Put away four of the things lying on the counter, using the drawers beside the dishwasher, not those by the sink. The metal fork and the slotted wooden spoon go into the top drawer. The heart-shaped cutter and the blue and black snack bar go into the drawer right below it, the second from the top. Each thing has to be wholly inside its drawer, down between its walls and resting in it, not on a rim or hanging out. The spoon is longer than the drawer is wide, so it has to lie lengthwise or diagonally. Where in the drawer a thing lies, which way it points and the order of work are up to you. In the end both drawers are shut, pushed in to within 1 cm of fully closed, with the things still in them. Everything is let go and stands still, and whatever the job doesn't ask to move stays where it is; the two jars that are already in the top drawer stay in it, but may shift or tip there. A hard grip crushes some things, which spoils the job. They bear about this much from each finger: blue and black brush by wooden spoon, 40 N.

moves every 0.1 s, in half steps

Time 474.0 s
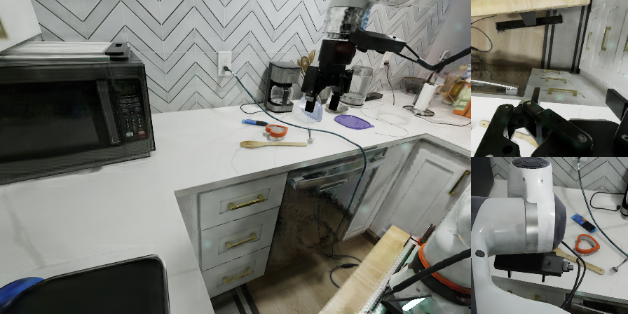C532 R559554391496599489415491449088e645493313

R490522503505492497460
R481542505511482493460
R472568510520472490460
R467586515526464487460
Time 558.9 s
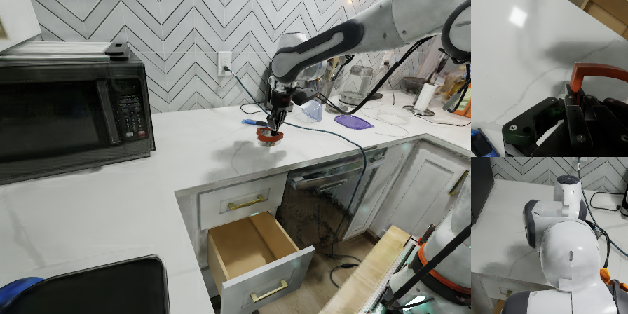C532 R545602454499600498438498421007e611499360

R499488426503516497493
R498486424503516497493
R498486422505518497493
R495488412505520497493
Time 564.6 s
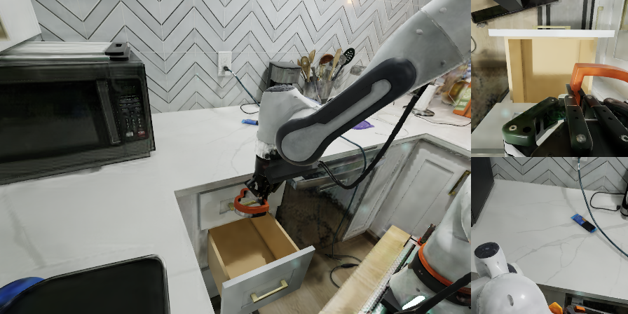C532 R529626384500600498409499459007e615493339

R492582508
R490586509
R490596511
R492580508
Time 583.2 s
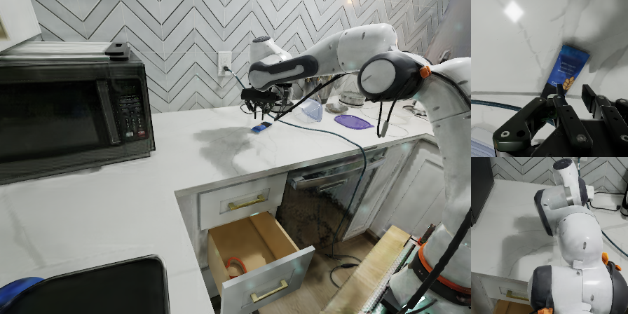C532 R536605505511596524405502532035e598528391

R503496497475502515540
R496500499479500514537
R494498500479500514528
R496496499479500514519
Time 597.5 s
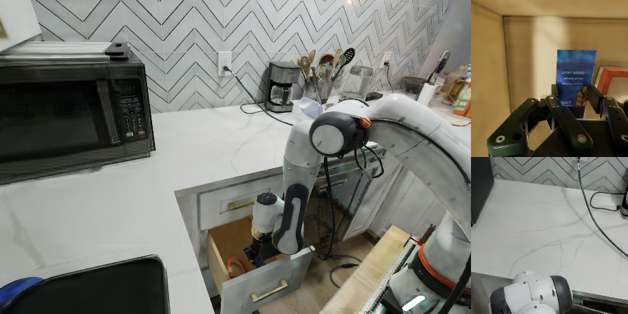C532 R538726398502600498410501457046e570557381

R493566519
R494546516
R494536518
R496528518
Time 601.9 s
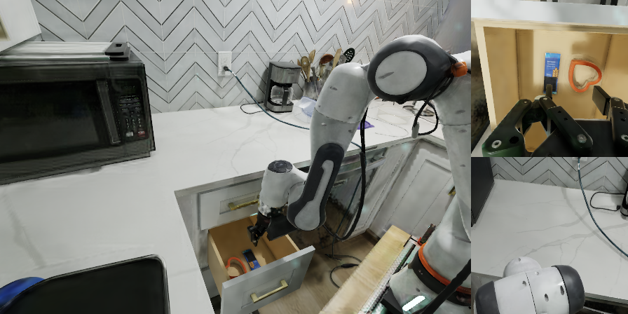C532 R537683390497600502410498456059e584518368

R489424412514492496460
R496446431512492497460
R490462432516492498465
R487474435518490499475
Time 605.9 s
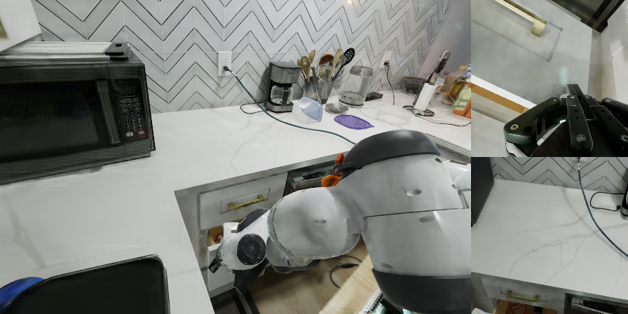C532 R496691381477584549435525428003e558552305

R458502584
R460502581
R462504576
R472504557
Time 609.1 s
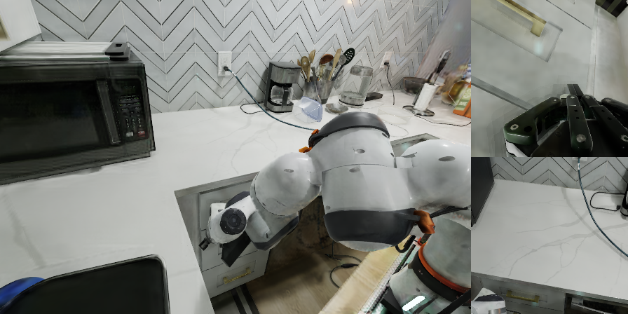C532 R486692401477584549437526427003e553554325

R555460411500502500540
R565454402498504501540
R578432398497504503540
R587412400495506503540
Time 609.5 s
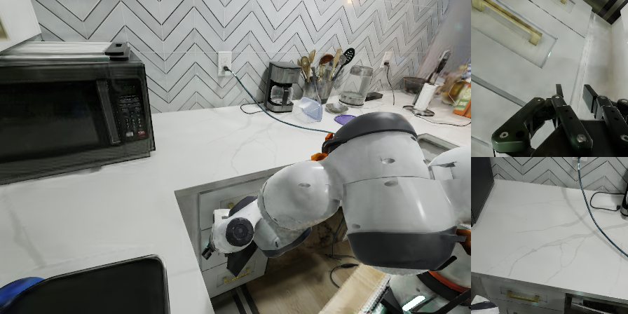C532 R491686390478583551439529426039e557548313

R584386418493506504540
R576368430493508504540
R563396448491508505535
R554432461492506502526
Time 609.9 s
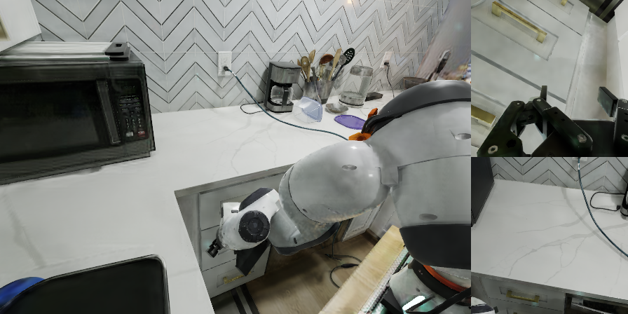C532 R496672384476582552438528427071e564536306

R546468469492504500517
R539488475493502498507
R531494477
R525494479
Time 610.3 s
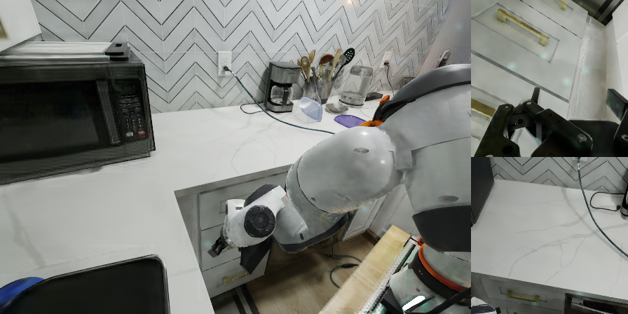C532 R499669382477583550437527427088e566532306

R519494478
R512492482e511490489
R508494490
R501496498
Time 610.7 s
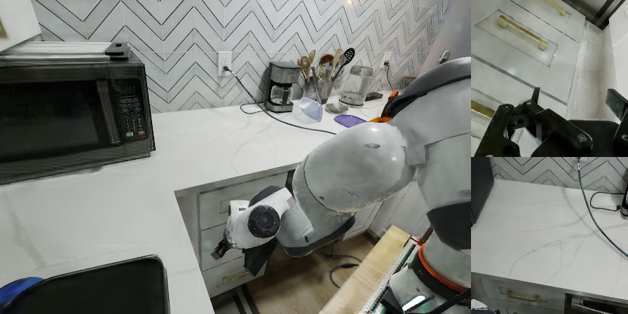C532 R502668379478584549437526427088e568529305

hold
R495500505
R495500505
R495502503
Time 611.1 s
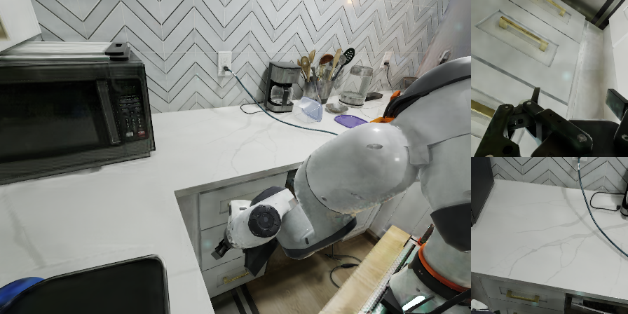C532 R502668379478584549437526427088e568529305

R497502503
R496504501
R498504501
R498504501
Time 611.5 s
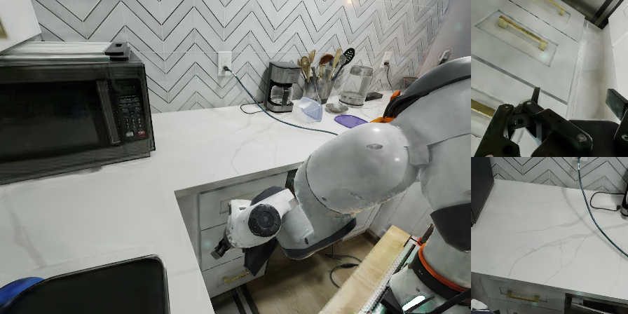C532 R502668379478584549437525427088e568529305

R499504502
R499504502
R499504502
R499504502
R499502502
hold
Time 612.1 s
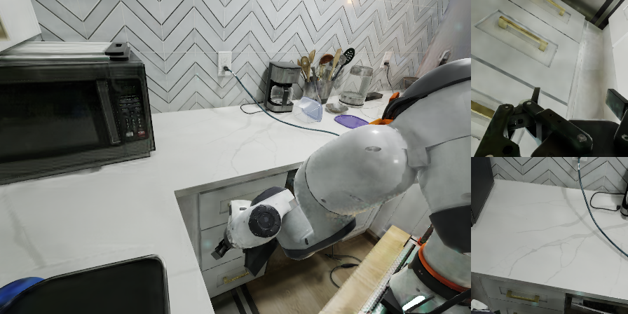C532 R502668380478584549437526427088e568529305

hold
R496500501
R496500501
R496500501
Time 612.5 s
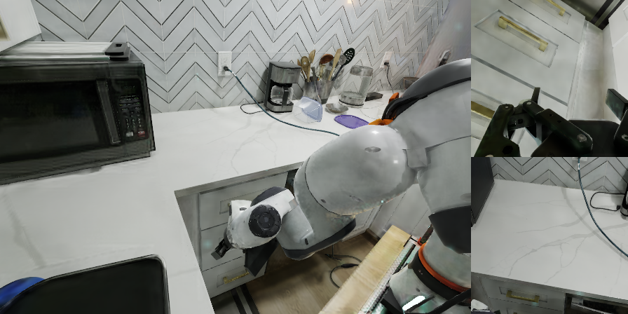C532 R502668380478584549437526427088e568530305

hold
hold
hold
hold
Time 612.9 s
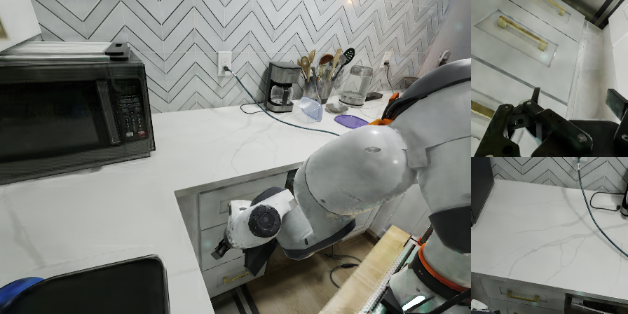C532 R502668380478584549437526427088e568530305

done
